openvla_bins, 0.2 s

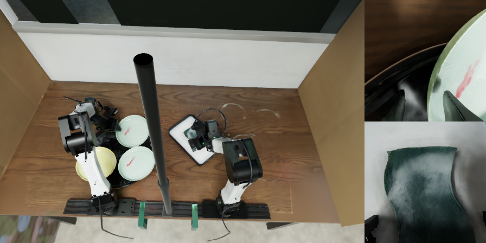R 78 94 1089, -36 1 93, 83 -45 32, 96. L -358 44 1106, 40 39 83, 91 -5 -42, 40. Camera 987, 3 -55 -84

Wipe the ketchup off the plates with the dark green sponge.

127 128 128 128 128 128 255 128 129 129 127 128 127 106
